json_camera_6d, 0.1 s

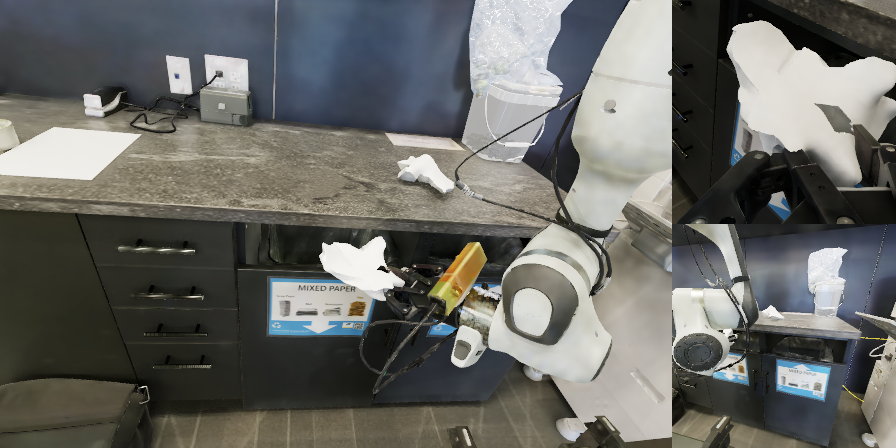R 103 111 660, -71 -20 68, 66 -53 54, 41. Camera 368, 13 -83 -55
{"arm": {"position": [0.103, 0.111, 0.660], "rotation": [-0.252, -0.825, -0.506, 0.658, -0.530, 0.536], "gripper": 0.041}}

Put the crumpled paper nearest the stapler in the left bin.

{"arm": {"position": [0.095, 0.109, 0.707], "rotation": [-0.217, -0.841, -0.496, 0.692, -0.491, 0.529], "gripper": 0.002}}
